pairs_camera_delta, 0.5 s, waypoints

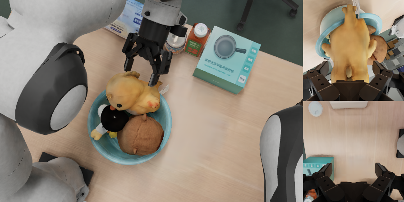R 308 59 694, 0 20 98, -37 91 -19, 85. L -32 -67 852, -31 87 38, 73 47 -49, 85. Camera 1008, 0 -19 -98

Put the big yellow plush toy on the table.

L: position x=-11 y=+23 z=+4 rotation rx=+2.2 ry=+0.7 rz=-0.1
